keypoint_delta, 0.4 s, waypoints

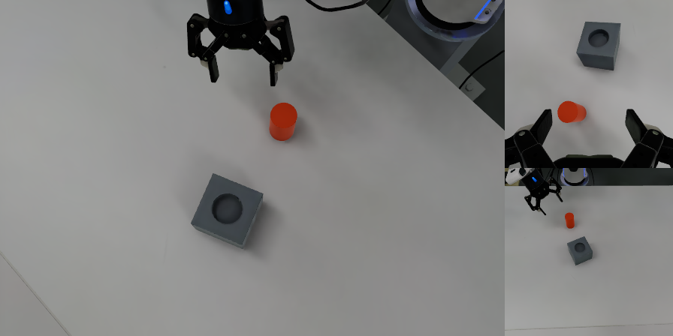R -15 804 318, 9 82 -57, -97 20 15, 86. Camera 984, 0 97 22, 100 0 0

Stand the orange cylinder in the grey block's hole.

R506604566553447499558424401
